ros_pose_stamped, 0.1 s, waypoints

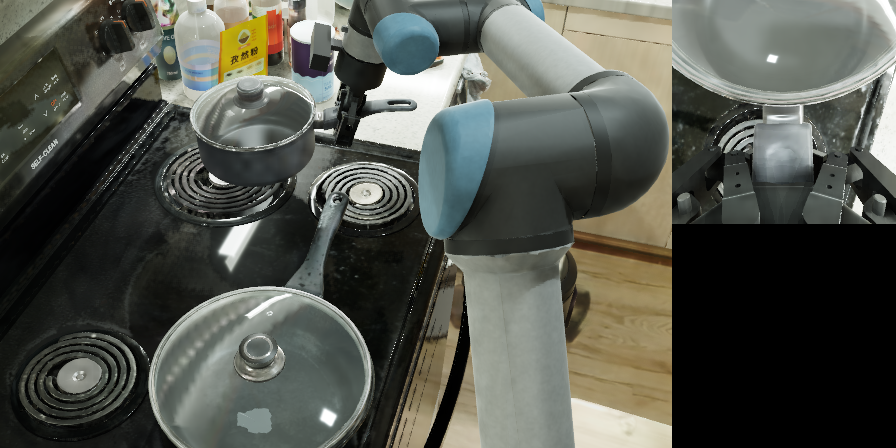R 552 551 156, -9 23 -97, 94 34 -1, 0. Camera -463 182 944, 70 26 -67, 35 -94 0
pose: {position: {x: 0.5518, y: 0.5507, z: 0.1560}, orientation: {x: -0.569, y: -0.813, z: -0.068, w: 0.102}}
gripper: {position: 0.0003}

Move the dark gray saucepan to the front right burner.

pose: {position: {x: 0.5746, y: 0.4778, z: 0.1409}, orientation: {x: -0.567, y: -0.815, z: -0.067, w: 0.101}}
gripper: {position: 0.0004}
